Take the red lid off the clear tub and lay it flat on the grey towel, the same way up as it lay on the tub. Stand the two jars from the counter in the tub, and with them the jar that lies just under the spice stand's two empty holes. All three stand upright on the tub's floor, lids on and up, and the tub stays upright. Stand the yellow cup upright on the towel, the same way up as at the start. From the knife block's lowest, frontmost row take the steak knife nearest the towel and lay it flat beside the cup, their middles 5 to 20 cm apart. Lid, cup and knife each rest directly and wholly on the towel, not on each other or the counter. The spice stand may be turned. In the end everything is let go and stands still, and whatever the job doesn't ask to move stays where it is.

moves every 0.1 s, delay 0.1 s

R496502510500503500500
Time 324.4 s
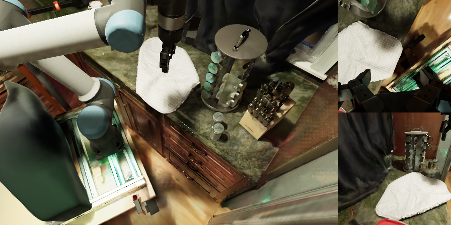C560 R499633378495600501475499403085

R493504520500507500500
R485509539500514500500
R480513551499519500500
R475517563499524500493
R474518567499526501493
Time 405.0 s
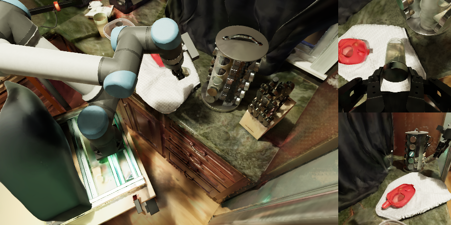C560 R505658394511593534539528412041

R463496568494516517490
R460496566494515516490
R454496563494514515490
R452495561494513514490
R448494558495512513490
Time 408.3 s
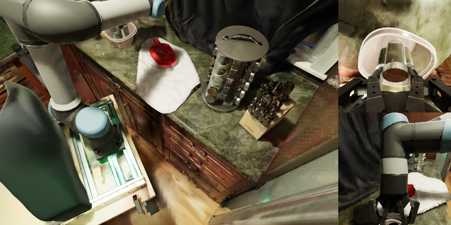C560 R436680488456588517463500407041

R500519498
R500518498
R500512498
R499506498
R499502498
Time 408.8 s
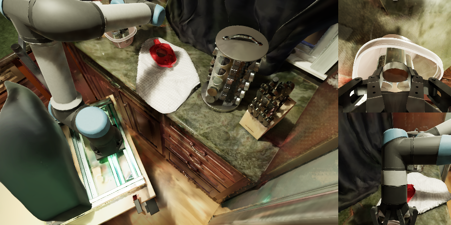C560 R436686489456588517463500407041

R499502498
R500502498
R500502498
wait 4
R500500500500500500514
R500500500500500500511
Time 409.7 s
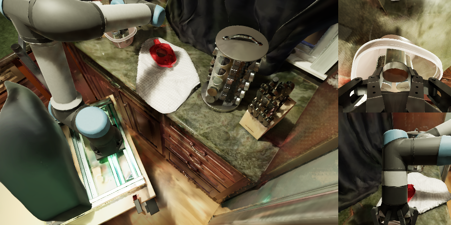C560 R436686488456588517463500407041

R500500500500500500511
R500500500500500500507
R500491500
R500482500
R499465501501500502506
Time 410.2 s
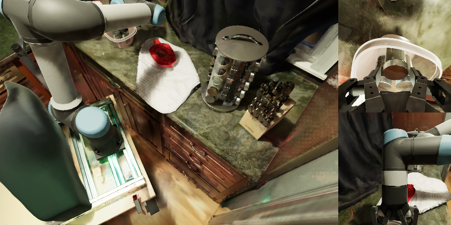C560 R435685488456588517463499407052

R499454502502499503506
R491454507503498505514
R484462511504498506508
R468477520504497507516
R458487526504497507509
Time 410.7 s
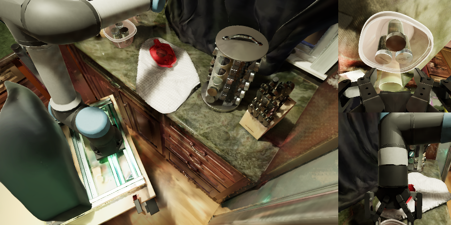C560 R431669490449584518465499406065

R452496529503497507516
R454498528503498507509
R465499521503498505511
R475499516502498504500
R489499508
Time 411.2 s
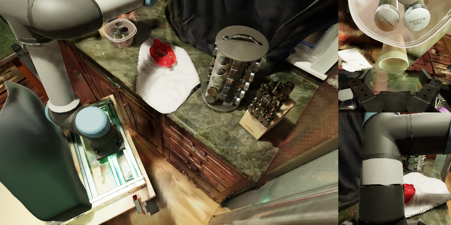C560 R412668501439577519469499405084

R495499505
R499498502
R499498502
R500498502
hold
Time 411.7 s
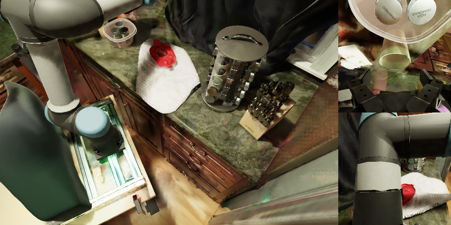C560 R410667502438576519469499405085

hold
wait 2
R494507501
R487514503
R480523505
R478526506
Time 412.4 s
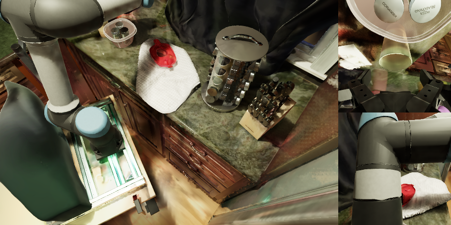C560 R406671504438576520470500405085

R481524505
R485519504
R488516502
R489515502
R493510500500500500460
